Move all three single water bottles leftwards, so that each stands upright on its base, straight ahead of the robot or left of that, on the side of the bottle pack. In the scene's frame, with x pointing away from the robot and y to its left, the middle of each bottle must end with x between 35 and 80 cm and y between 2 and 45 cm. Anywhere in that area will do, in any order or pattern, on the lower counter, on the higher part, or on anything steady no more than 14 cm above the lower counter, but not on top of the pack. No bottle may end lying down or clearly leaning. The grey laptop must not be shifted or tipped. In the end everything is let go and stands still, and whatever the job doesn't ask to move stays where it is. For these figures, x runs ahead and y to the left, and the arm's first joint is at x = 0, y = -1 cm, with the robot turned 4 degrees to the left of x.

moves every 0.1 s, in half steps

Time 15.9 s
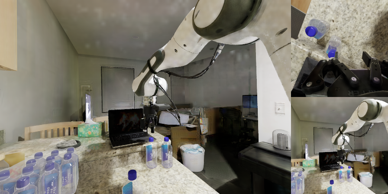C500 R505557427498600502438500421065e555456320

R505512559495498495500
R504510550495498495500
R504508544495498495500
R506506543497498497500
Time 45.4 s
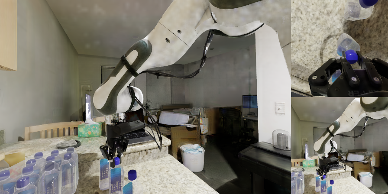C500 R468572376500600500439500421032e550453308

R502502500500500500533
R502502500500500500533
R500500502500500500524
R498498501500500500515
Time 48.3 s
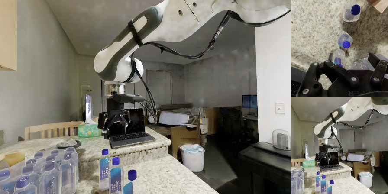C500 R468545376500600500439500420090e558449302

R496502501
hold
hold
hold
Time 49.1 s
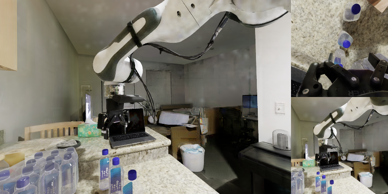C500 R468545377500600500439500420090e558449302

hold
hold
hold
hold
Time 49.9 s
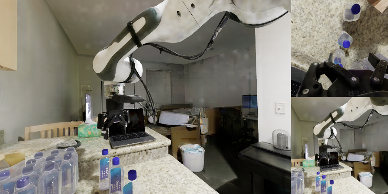C500 R468545377500600500439500420090e558449302

done
